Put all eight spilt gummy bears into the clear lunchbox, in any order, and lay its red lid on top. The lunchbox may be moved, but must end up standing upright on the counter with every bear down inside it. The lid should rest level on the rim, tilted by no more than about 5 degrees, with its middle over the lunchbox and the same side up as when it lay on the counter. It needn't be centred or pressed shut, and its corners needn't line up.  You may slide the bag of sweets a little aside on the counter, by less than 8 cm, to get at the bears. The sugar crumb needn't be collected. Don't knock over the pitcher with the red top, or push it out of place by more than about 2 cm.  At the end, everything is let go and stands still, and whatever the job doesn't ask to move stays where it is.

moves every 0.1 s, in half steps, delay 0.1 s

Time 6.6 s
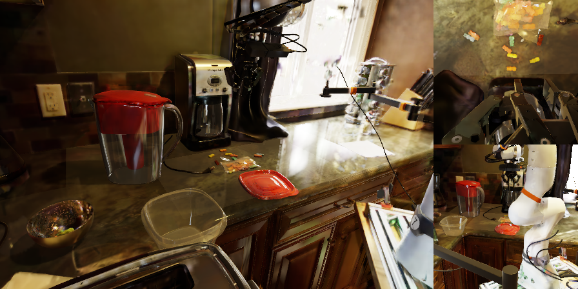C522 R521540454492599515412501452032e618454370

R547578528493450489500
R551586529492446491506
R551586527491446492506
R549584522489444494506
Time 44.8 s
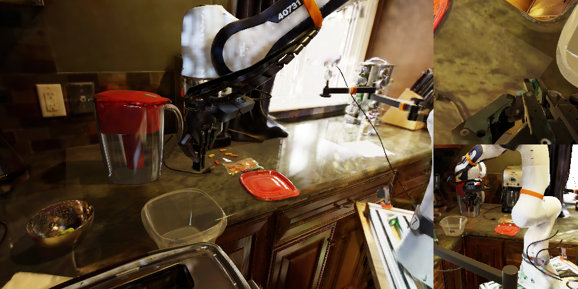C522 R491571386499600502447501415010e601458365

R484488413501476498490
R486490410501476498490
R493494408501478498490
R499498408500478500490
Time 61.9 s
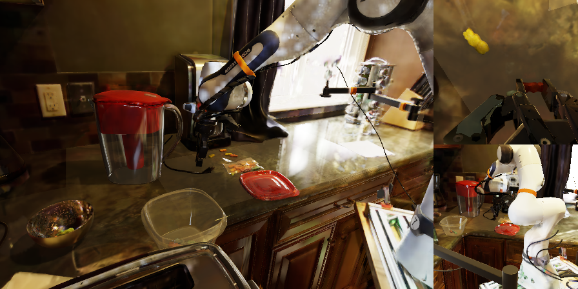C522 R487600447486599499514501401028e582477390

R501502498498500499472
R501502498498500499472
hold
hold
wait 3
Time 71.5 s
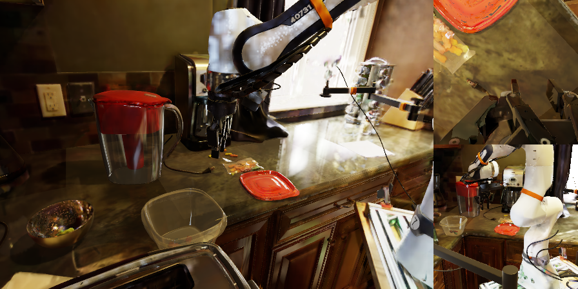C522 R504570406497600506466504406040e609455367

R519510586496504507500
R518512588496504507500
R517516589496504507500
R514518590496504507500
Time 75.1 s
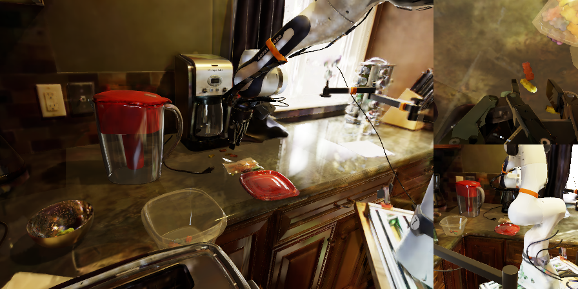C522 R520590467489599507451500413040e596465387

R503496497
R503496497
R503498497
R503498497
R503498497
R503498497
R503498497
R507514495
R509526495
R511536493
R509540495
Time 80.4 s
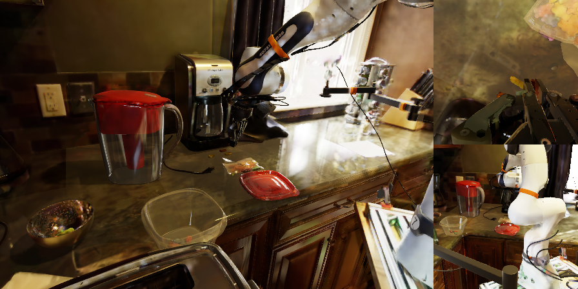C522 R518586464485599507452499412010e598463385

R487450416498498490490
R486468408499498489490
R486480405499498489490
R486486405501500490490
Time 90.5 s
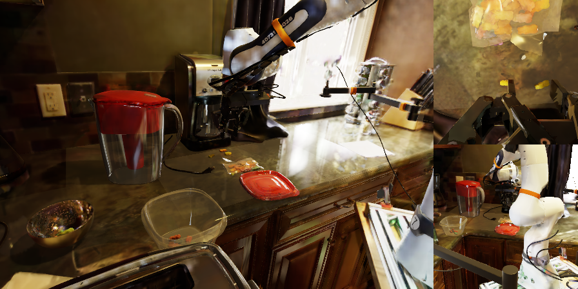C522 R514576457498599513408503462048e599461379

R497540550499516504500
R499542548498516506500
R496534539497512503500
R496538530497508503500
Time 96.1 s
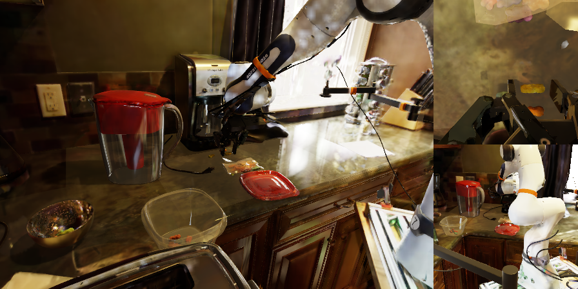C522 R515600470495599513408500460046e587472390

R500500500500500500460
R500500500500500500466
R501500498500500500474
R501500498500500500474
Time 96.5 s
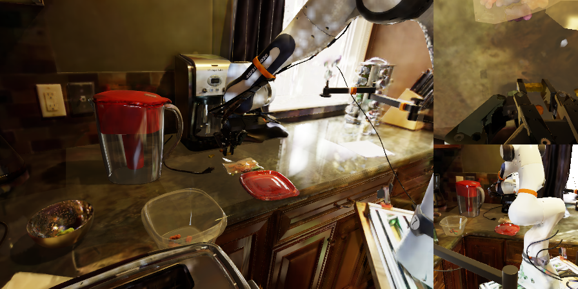C522 R515600470494599513408500460026e587472390

R501500498500500500474
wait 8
R503488497
R507474495
R508456491
R512438486
R516418472498498499490
R520406457498494496490
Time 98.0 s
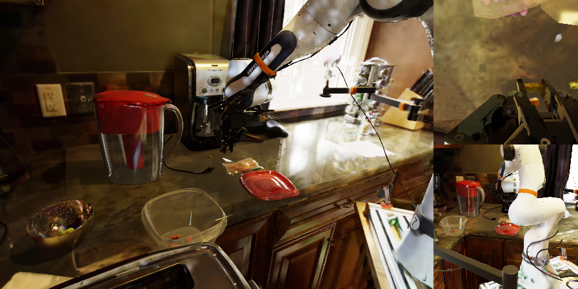C522 R514596471493599513408499460026e589470389

R517406436498490493490
R513412422499488492490
R507430410499484492490
R502444403499484492490
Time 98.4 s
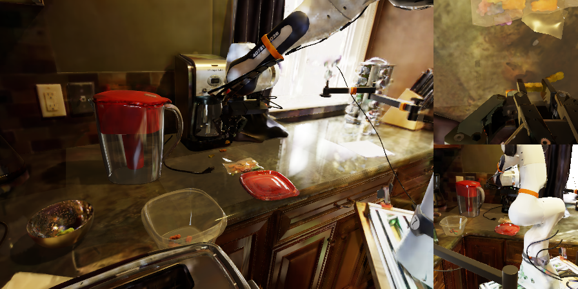C522 R512584463492599512410498456026e595465384

R499458401499484492490
R496468398498482490490
R495474400501482490490
R492476403501482490490
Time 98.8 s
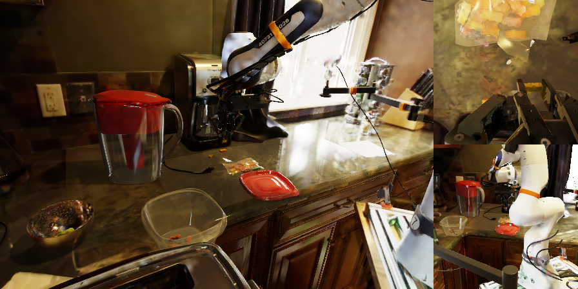C522 R509579451492599510415499448026e598461379

R491478404501482490490
R490478406501484490490
R490478406501484490490
R490478409502484491490
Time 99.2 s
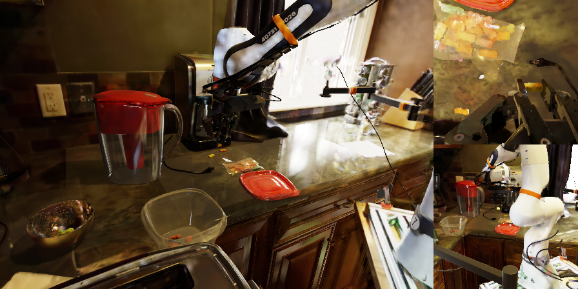C522 R503577435494600508422500437026e600460375

R490478409502484491490
R492478410502484491490
R492478410502482491490
R490478411502482491490
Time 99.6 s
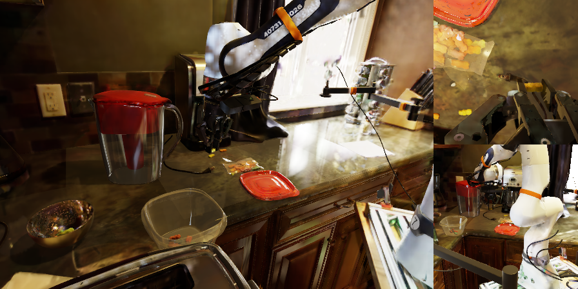C522 R498575421495600506429500429026e600459372

R490478411502482491490
R491478414502482491490
R489478416504482493490
R488478417502482494490
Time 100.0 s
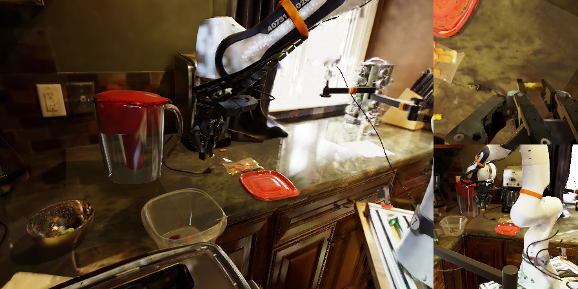C522 R494574406496600504437500422026e601458369

R487476419502480494490
R485476418504480493490
R487476416504480493490
R487478416504480493490
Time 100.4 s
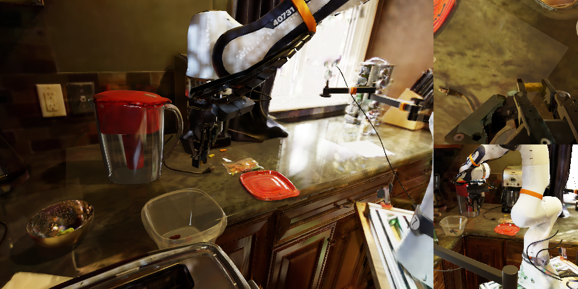C522 R490572392496600502445500416026e600458366

R488478417502478494490
R490480419502478494490
R492482418502480494490
R494484417501480493490
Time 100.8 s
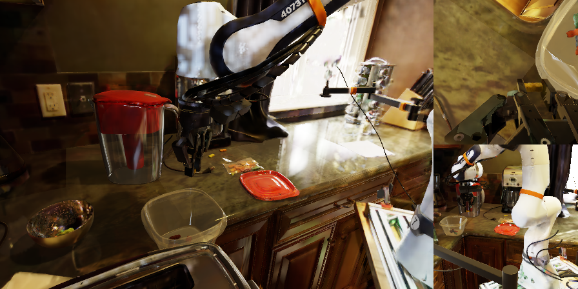C522 R487570377496600501455499411026e600458364

R498488415501480493490
R499490413501480493490
R501504415501482493490
R502518416501482493490
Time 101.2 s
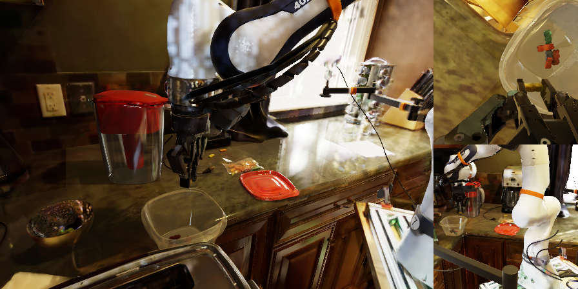C522 R487569363497600500465499406026e600458361

R502544432502484494490
R502566444501488496490
R499580470503492497490
R498582490
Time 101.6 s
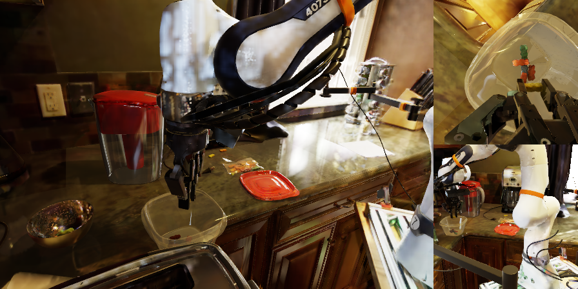C522 R487575351500600499472499404026e597459360

R496572502
R496548507
R495536509
R497530510
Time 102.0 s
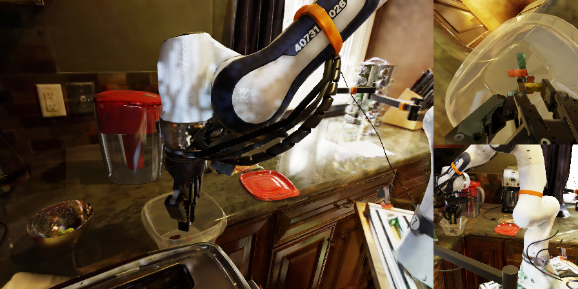C522 R487584349501600498473498404026e592462360

R498528512
R498526512
R498526512
R498524512
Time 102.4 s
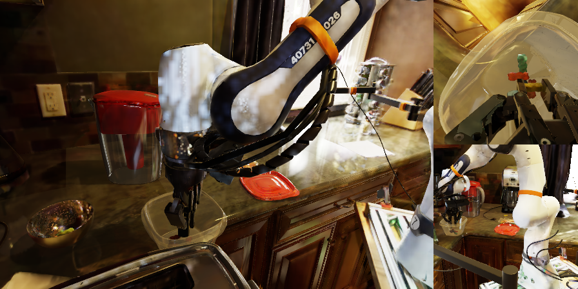C522 R487589349501600498473498404026e590463360

R498524512
R498524512
R500518513
R500512513506500502514
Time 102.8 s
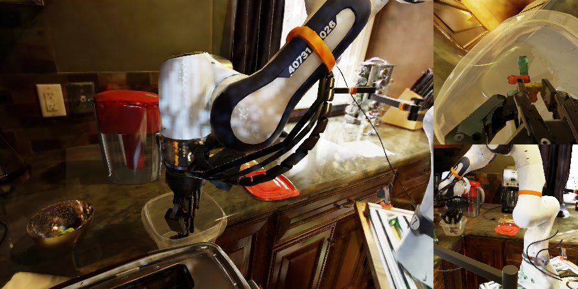C522 R487592349501600498474498404026e588464360

R500506513506500502511
R500502513507500501511
R500502513
R500502513
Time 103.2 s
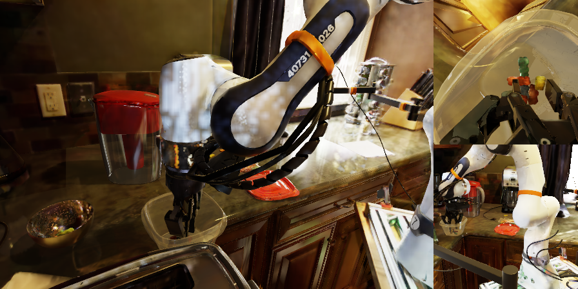C522 R487593349500600498474498403037e588464360

R499502510
R499502507
hold
hold
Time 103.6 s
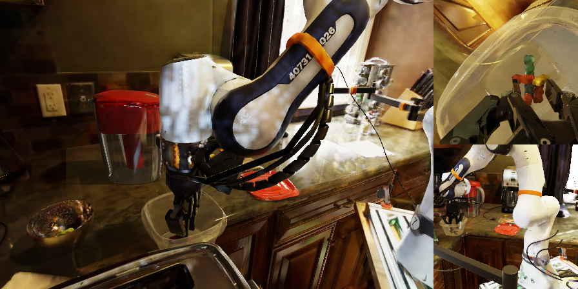C522 R487593351500600500474500403037e588464360

hold
hold
hold
hold
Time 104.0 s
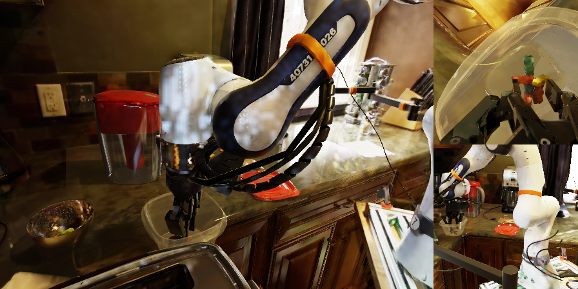C522 R487593350500600501474501404037e588464360

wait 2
R500478500
R500456500
R500428500
R503402500
R511388509498502499500
R514384517
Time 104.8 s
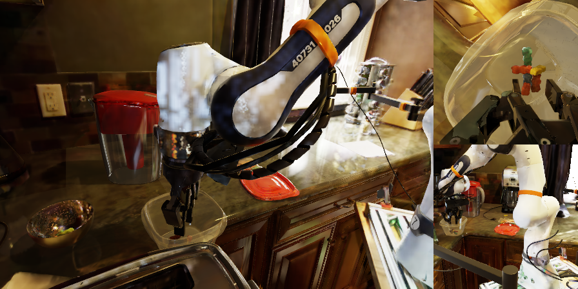C522 R485588351499600501473501404037e590463359

R519398539498504499500
R522414558500506500500
R524440577499508502500
R526460587500508503500
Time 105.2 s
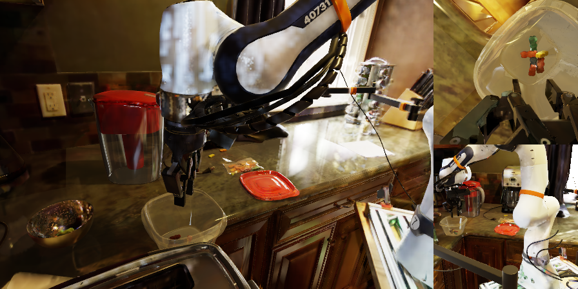C522 R485572357497600503470502405037e598459360

R530478592502508501505
R531488594502508501505
R529492594502506504505
R524492596503506505500
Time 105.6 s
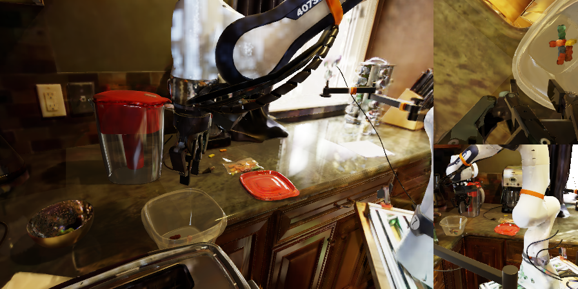C522 R487569371496600505463503407042e601458362

R524494596504504508500
R524494596504504508500
R524496596505506509500
R526496594505506509500
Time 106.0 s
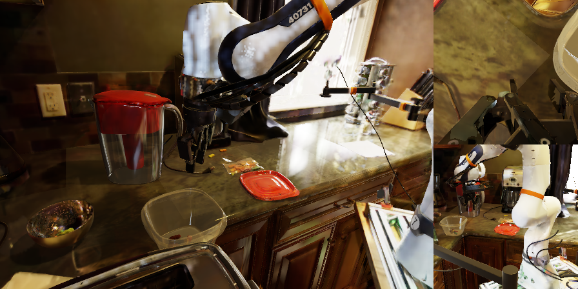C522 R489570386493599507458504409044e602457364

R524496593505506509500
R524496593504504508500
R524498593504504508500
R524498593504506508505
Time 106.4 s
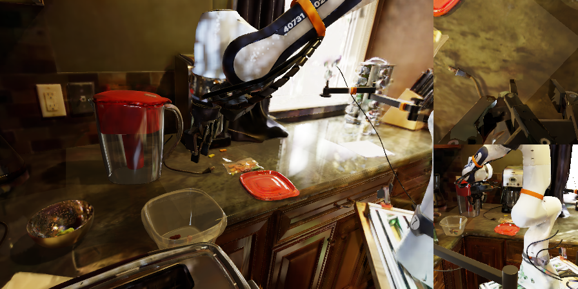C522 R491571401489599511452504412044e603457367

R524502593505506509505
R521504593505506509500
R521508593504506508500
R520510595504506508500
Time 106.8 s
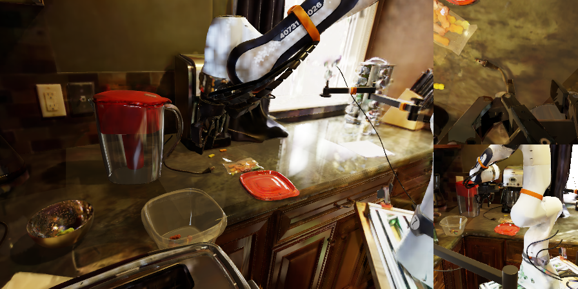C522 R494571415486598514447504415049e604457369

R519514596504506508500
R517518595504506508500
R516520594502506510500
R514522592502506510500
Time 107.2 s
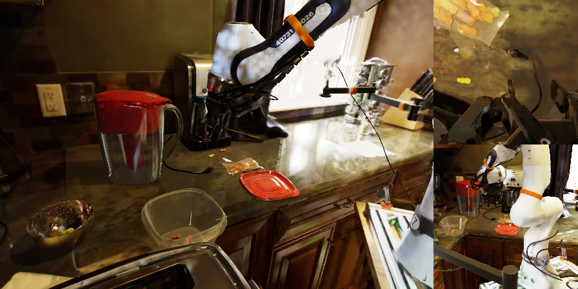C522 R497573430483597518442504419049e603458372

R513524591501506511500
R510526591499506510500
R507530592499506510500
R503532593501506508500
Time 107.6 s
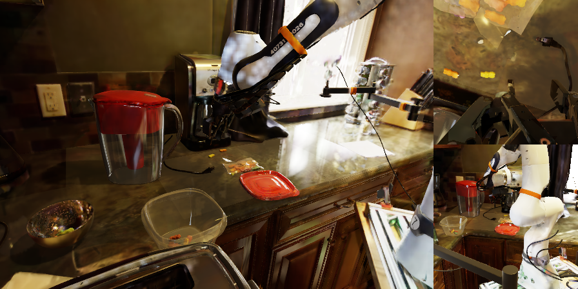C522 R500576444479596520438503422049e601459375

R496524567501502506500
R490526562501502506500
R488528555499502507500
R488528555499502507500
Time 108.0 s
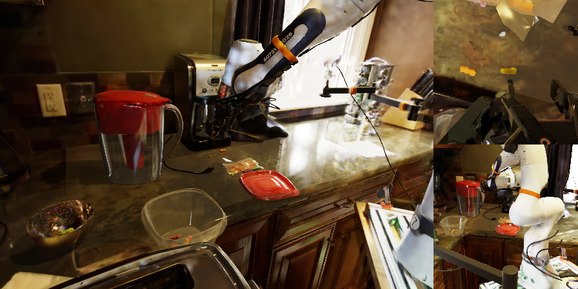C522 R501580454477595522435502424049e597462379

R490522544
R488522537
R483522527
R482522522
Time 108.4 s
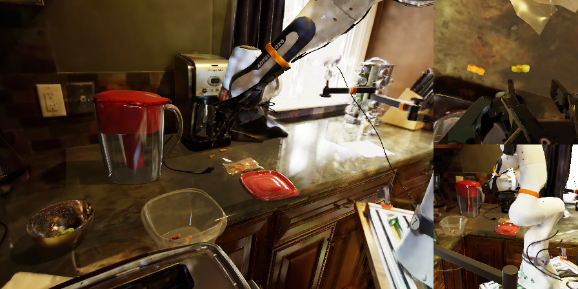C522 R501584459477594523433502425049e594464381

R483520520
R485520518
R485518518
R485516518499498504500
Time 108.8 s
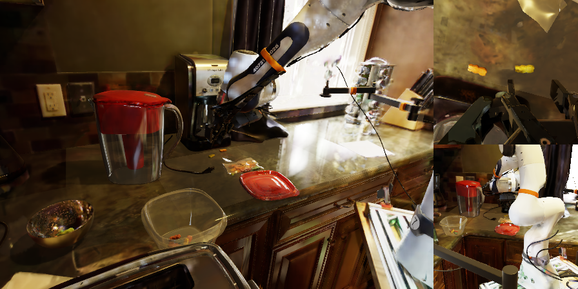C522 R500587462477594524433502425049e592466383

R483516517
R484512513
R487508510
R489502507
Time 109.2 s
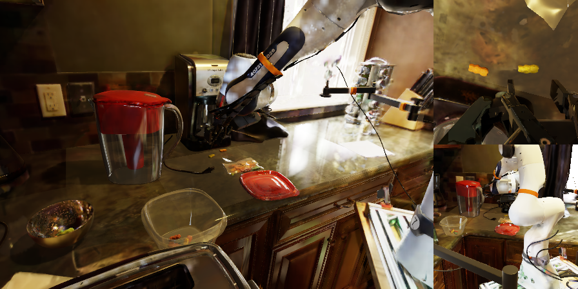C522 R500589464476594524433502426049e590468384

R491500505496498505500
R491498505496498505500
R492500504496496505500
R492500504
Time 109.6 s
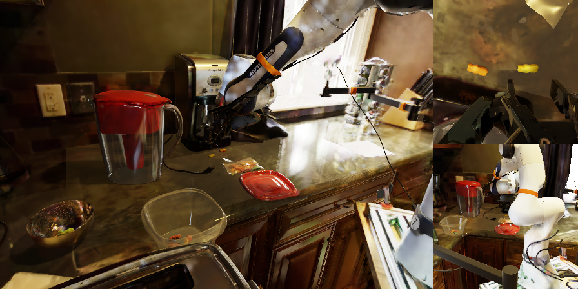C522 R499589464475594524433501426049e590468385

R495502503
hold
hold
hold
